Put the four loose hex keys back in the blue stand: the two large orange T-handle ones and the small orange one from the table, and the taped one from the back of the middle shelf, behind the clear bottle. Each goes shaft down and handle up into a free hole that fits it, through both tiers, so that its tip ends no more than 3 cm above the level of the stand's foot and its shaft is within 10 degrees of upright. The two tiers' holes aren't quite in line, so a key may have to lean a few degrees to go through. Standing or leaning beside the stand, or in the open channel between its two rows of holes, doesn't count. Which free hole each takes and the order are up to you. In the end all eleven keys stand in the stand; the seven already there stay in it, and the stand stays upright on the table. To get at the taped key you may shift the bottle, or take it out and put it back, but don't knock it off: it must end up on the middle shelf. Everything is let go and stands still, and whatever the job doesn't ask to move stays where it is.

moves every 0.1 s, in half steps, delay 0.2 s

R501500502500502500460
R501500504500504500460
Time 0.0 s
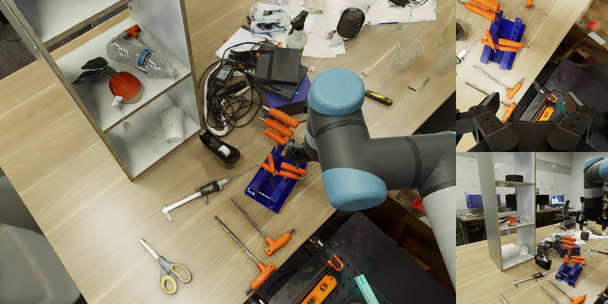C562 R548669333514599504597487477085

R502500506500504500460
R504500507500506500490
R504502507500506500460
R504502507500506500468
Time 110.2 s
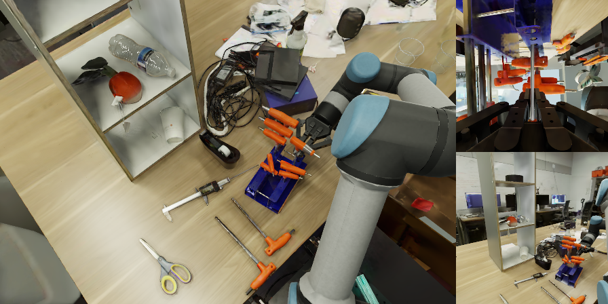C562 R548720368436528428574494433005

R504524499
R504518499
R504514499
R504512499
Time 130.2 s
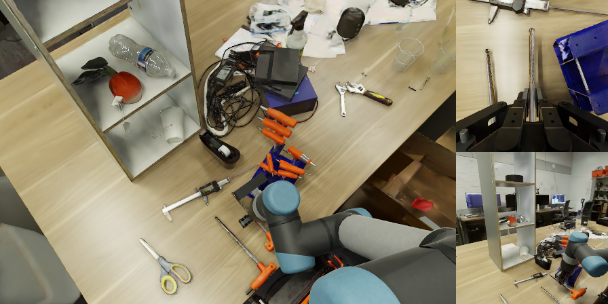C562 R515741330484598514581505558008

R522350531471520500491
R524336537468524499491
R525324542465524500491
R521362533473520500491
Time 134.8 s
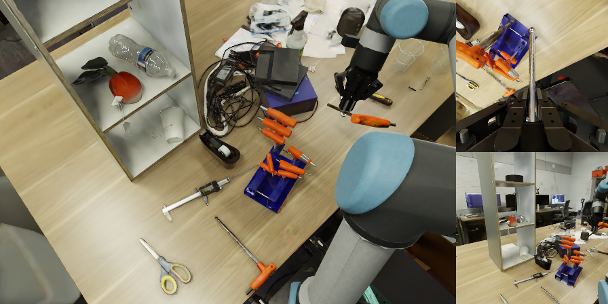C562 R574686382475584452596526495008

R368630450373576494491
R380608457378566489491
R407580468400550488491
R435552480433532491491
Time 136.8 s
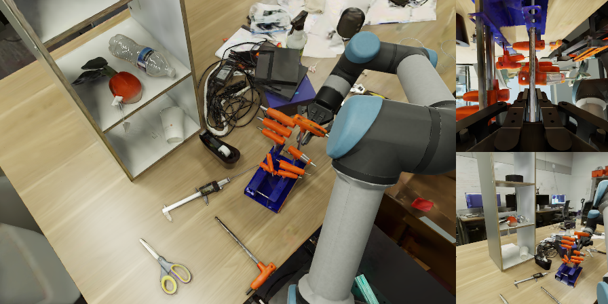C562 R550711373443530423579494439008

R519506509490500522491
R521506508490500522491
R522506510490500522491
R522506510491500519491
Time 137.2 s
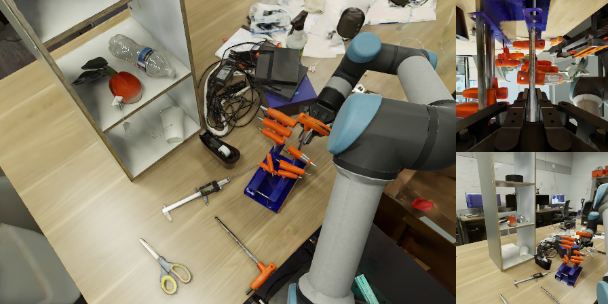C562 R552711374442523422580498440008

R519506509491500519491
R519504509493500517491
R519504507493500517491
R517504507494500514491
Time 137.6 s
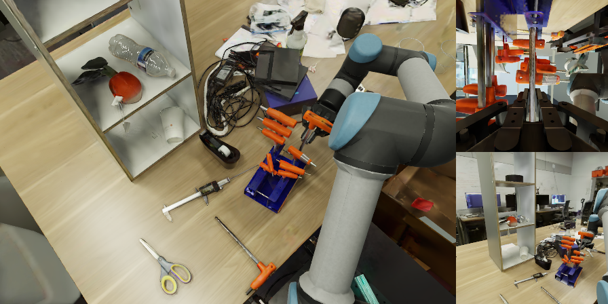C562 R554712375440514421580502440008

R516504506494500514491
R516504506493500512491
R514504506495500512491
R514504504495500510491
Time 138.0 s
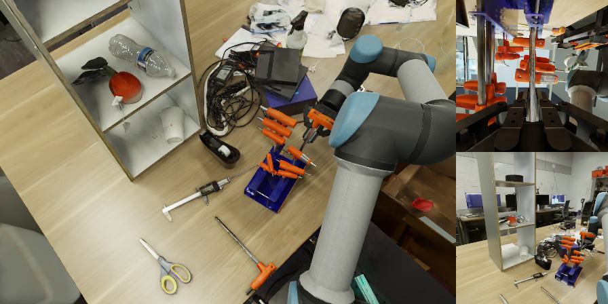C562 R555712376439509421580506440008

R512502505496500507491
R511502503496500507491
R511502503496500507491
R511502503496500507491
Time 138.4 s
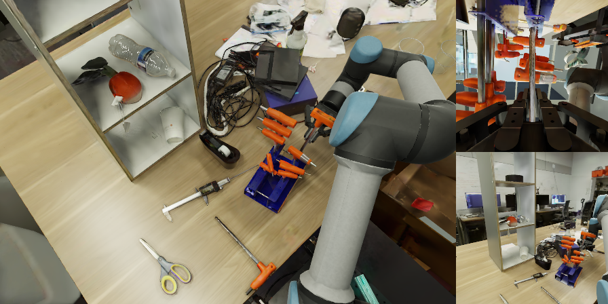C562 R556713376439504421579508440008

R514502504497500509491
R514504504497500509491
R514504504497500509491
R514504504497500509491
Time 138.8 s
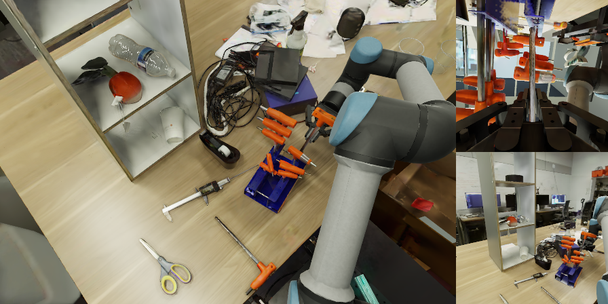C562 R557713377439501421579510440008

R512502505496500507491
R511502503496500507491
R509502503497500505491
R509502502
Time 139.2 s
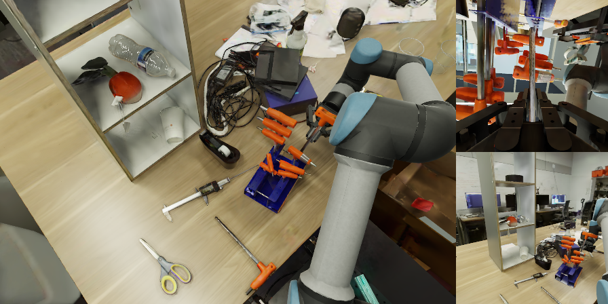C562 R558713377439498420579512440008

R506502500
R506500500
R504500501
R504500501
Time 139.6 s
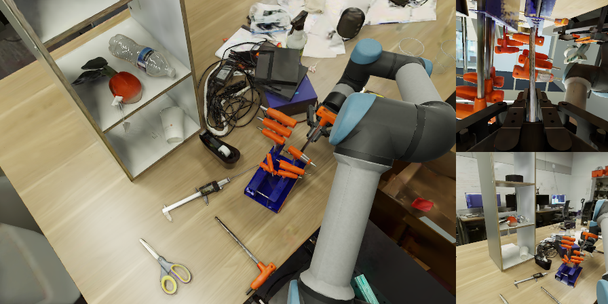C562 R558713377440496420579513440008

hold
hold
hold
R498502499
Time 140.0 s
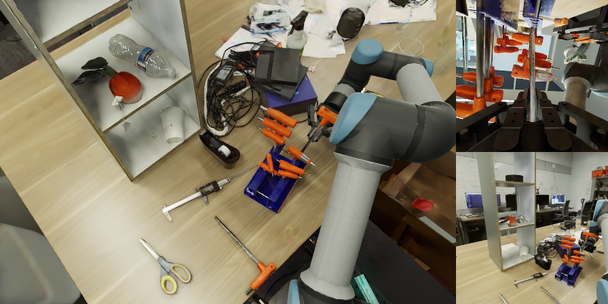C562 R559713378439496420579513440008

R498504499
R498506499
R495506497
R495508497
R495508497
R495510497
R495510497
R493510498
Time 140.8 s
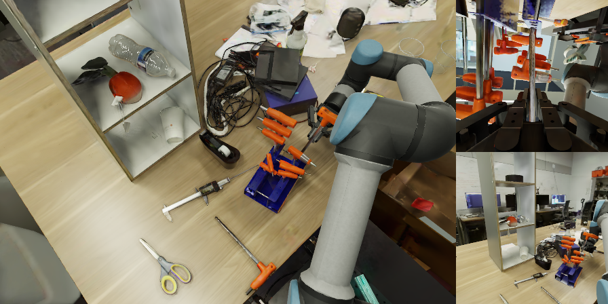C562 R559714377439496420579513440008

R493508498
R493506498
R493506498
R493504498
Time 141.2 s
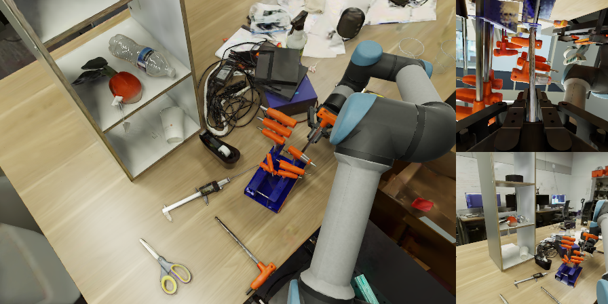C562 R559715377439496421579513440008

R493504498
R500500500
R500500500
hold
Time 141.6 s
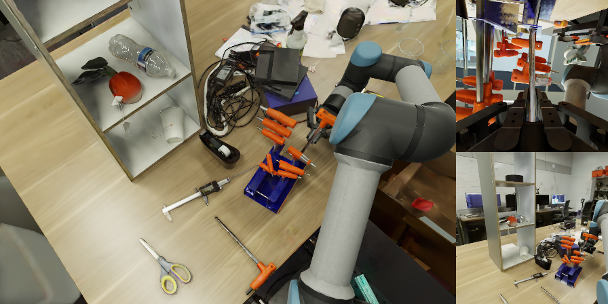C562 R558715377439496421579513440008

hold
R498498499502500493491
R493496498505502488491
R491496497507502481491
R488494495508504479491
R484492494511502476491
R481492493513502473491
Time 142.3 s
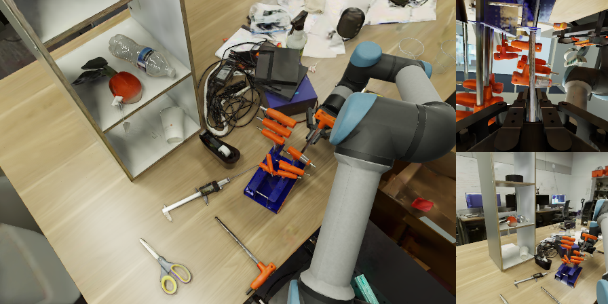C562 R558716377439499421579510439008

R479492492514502471491
R479492492514502471491
R479494492513502473491
R479496492513502473491
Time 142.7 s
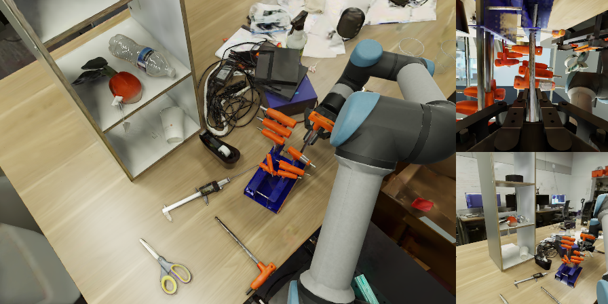C562 R556716376439509422579505439008

R481498491513500475491
R481498491511500476491
R481504491511500476491
R481510491511500476491
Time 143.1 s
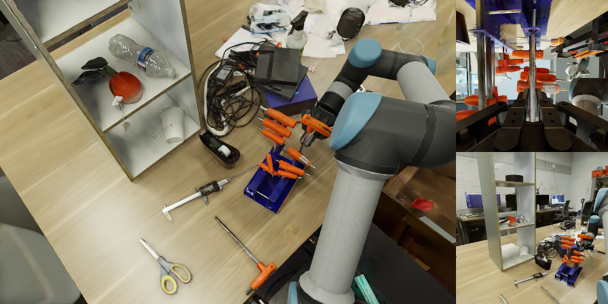C562 R553716375440520423579499438008

R485510492511500480491
R490514495508498485491
R494518495505498490491
R499522496505498494491
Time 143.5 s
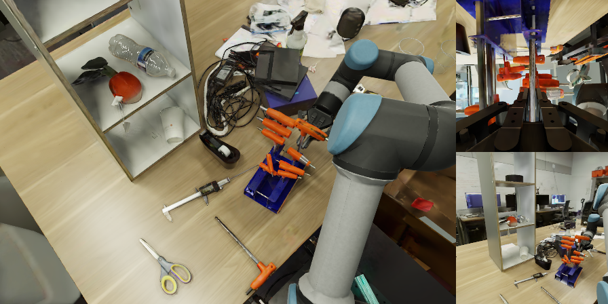C562 R551718374442529424578494438008

R501524498
R502526499
R502526499
R502522499
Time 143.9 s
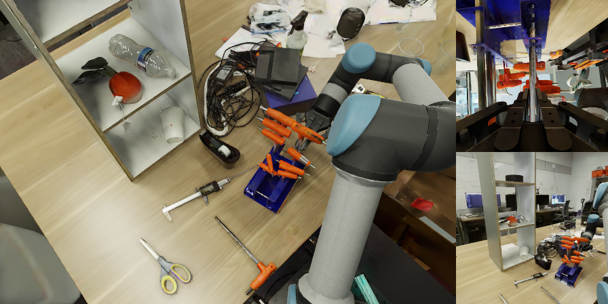C562 R550720373443532424579492439008

R501518498
R501514498
R501510498
R502510499
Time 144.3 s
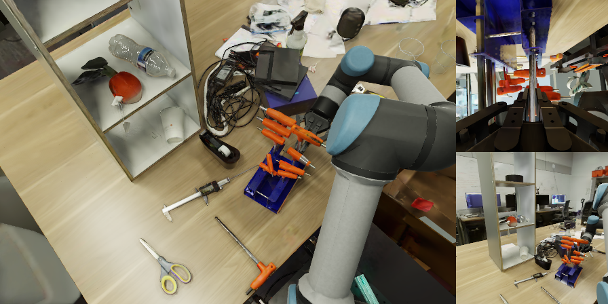C562 R550723373444532424579493439008

R502508499
R502508499
R502510499
R502512499
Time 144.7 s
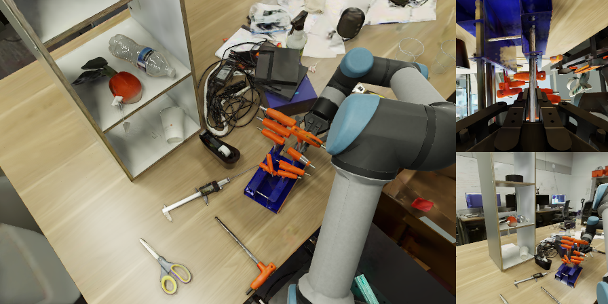C562 R550724373444532424579493439008

R502512499
R502512499
R502512499
R502512499
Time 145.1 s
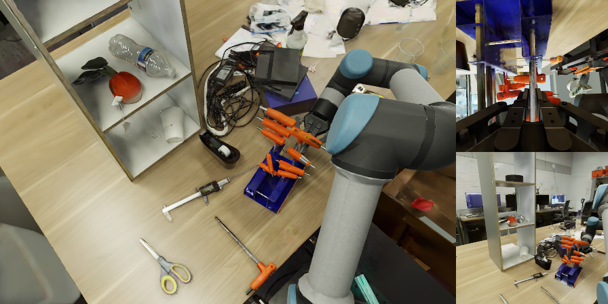C562 R550726373444532424579493439008

R502512499
R501512498
R501510498
R502508499
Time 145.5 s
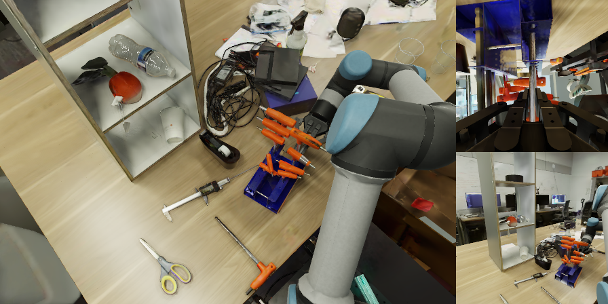C562 R550727373444532424579493439008

R502508499
R502508499
R504508499
R504508499
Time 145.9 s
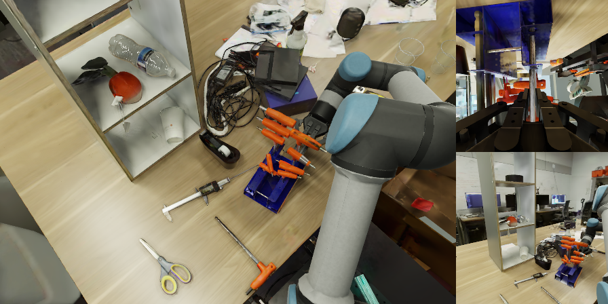C562 R550728373444532424579493439008

R504508499
R502508499
R504508499
R504508499
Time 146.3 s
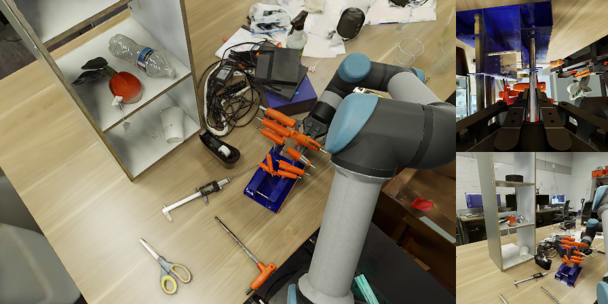C562 R550729373444532424579493439008

R504508499
R502506499
R502504499
hold
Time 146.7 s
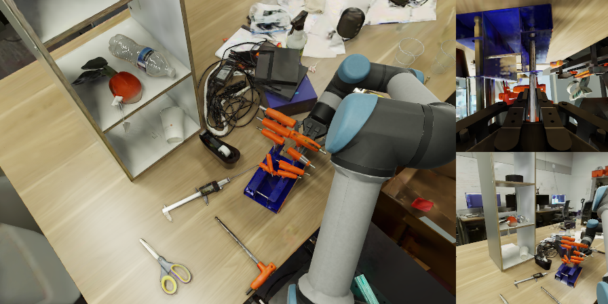C562 R550730373444532424579493439008

hold
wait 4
R502500501500500500514
R502500501500500500513
R502500501500500500513
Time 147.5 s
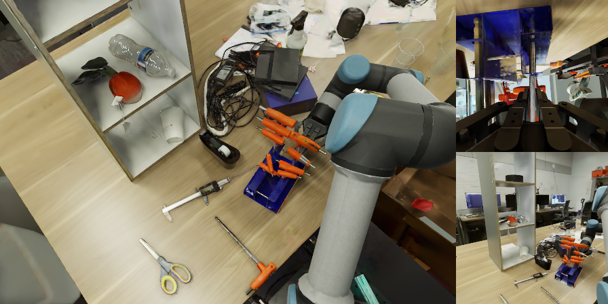C562 R551731373444532424579493439008

R502498501500500500513
R501498502500500500510
hold
hold
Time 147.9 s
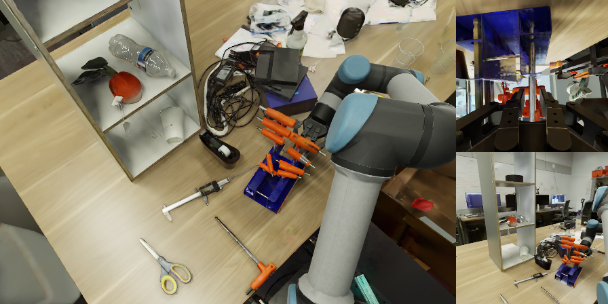C562 R551731373444532424579493439022

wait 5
R507500508
R513498517
R520496523
R523494529
R526490532
